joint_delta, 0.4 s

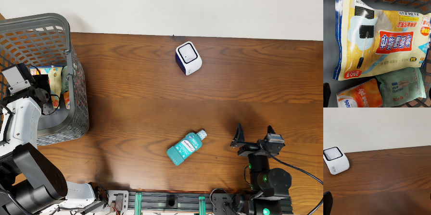R joints -5 1 0 -4 -1 3, 243 -265 189, 99 -6 -9, -6 -100 -3, 97. L joints 30 96 66 -27 -5 -73, 357 475 143, 42 36 -83, 86 15 49, 96. Camera 69 44 819, 35 0 -94, 3 -100 1

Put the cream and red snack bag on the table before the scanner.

L513536487527477478501
